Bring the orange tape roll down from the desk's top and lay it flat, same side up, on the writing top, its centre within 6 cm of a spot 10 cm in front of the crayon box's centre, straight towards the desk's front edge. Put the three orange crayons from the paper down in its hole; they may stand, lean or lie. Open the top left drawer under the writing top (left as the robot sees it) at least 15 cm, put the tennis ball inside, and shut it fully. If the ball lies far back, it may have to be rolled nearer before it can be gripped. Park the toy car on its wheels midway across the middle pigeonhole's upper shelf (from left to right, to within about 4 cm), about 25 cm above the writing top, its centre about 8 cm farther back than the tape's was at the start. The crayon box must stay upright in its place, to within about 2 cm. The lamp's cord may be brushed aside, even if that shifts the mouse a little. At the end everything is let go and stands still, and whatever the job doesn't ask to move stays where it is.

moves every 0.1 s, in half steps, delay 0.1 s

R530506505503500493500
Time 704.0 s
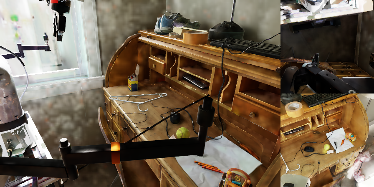C525 R405536460475597494451493587089e329483391

R558512511504502489500
R571516512505502486500
R587520510505502485500
R596522508507502484500
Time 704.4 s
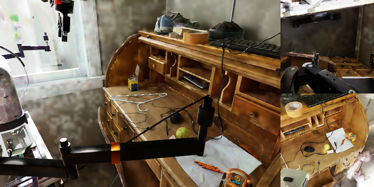C525 R411537462480598496452494587089e331482392

R603522509506502482500
R583518503505500486500
R582516501505500485500
R589514504504500483500
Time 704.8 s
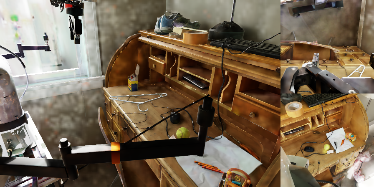C525 R424540465487599500453494588089e334479395

R600512505506502480500
R582510501505500485500
R584510501505500485500
R593508501504500483500
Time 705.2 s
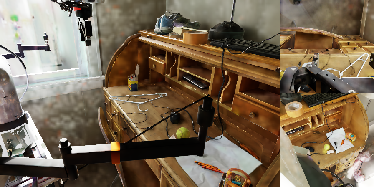C525 R436542467496600504454495589089e338478398

R604506504504500481500
R584504501503500485500
R589502502503500485500
R595498502504500483500
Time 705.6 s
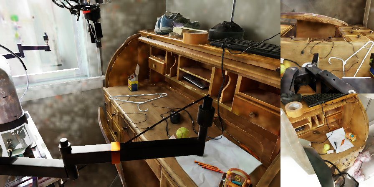C525 R447544468504600507455496589089e341476400

R608496503505500478500
R588496500502500483500
R590494499502500483500
R597492502502500483500
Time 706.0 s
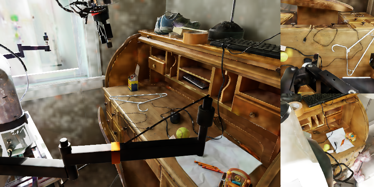C525 R459544470512599510456496590089e346475403

R608490503504500481500
R590492499503500485500
R594492498502500483468
R598490499502500483468
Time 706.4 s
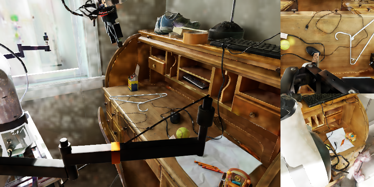C525 R471544471520597513457497590087e351473406

R607486502503502479472
R590488497502500483482
R592486499502500483493
R598484498502500483500
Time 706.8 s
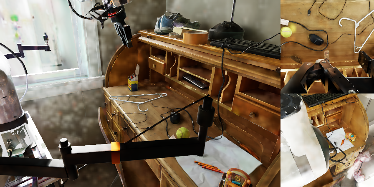C525 R484543473529594516459497591057e357473409

R609480499504500481500
R590484497502500483500
R592484499502500483500
R595480502504500483500
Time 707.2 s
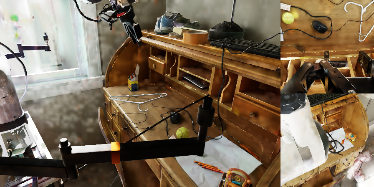C525 R495541473537591518460498591057e362472412

R605474502506500480500
R588478500505500485500
R591478501505500485500
R595476502505500485500
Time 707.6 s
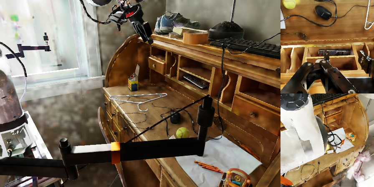C525 R508539474545587519461500592057e369473416

R606470504506500482500
R589476502505500485500
R593474501505500485500
R595470502506500482500
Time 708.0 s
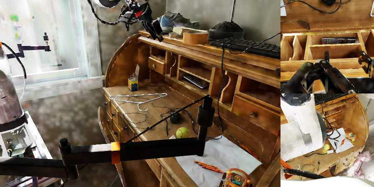C525 R520536474552583521462500593057e375474419

R605464502508502480500
R588470500505500485500
R590470499505500485500
R591468501505500485500
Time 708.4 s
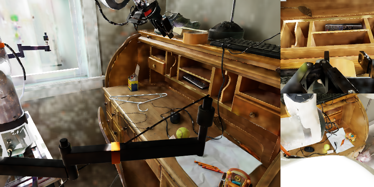C525 R530532475558578523463500593057e381475422

R593464501506500482500
R586468498505500485500
R566476499501500487500
R557478499502500489500
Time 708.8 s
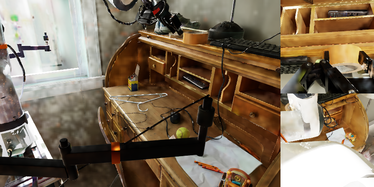C525 R540528475564573525464499593057e387477425

R551480498502500489500
R547480497502498491500
R544482496502498491500
R540482497501498494500
